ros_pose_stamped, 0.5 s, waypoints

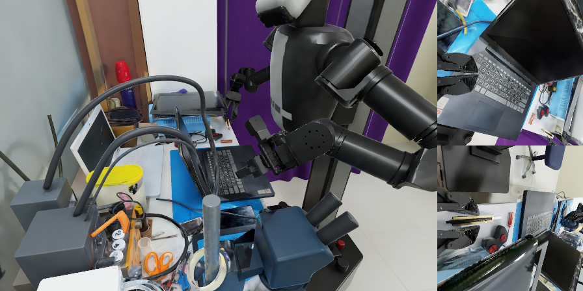R 185 -371 44, 31 77 -55, 94 -17 30, 20. L 252 144 104, 35 -60 -72, -86 -50 0, 0. Camera 439 832 665, -14 -83 -53, -99 17 0
right_pose: {position: {x: 0.1853, y: -0.3713, z: 0.0439}, orientation: {x: -0.629, y: -0.616, z: -0.434, w: 0.189}}
right_gripper: {position: 0.0203}
left_pose: {position: {x: 0.2525, y: 0.1441, z: 0.1035}, orientation: {x: 0.804, y: -0.462, z: 0.324, w: 0.187}}
left_gripper: {position: 0.0000}

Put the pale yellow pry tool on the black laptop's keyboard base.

right_pose: {position: {x: 0.1664, y: -0.2909, z: 0.0610}, orientation: {x: -0.629, y: -0.616, z: -0.435, w: 0.187}}
right_gripper: {position: 0.0000}
left_pose: {position: {x: 0.2530, y: 0.1438, z: 0.1033}, orientation: {x: 0.804, y: -0.462, z: 0.324, w: 0.187}}
